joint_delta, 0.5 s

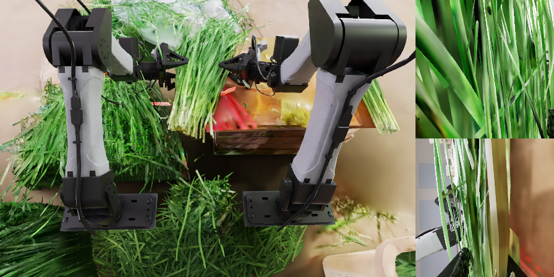R joints -2 123 49 39 -63 56, 417 -78 331, 41 87 -28, -9 -27 -96, 24. L joints 1 149 80 22 82 -38, 455 48 277, 10 -99 -9, -8 -10 99, 94. Camera -83 -3 859, 44 -3 -90, -2 -100 2

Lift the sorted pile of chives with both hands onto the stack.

R499498498528487474519 L505452552272473640493
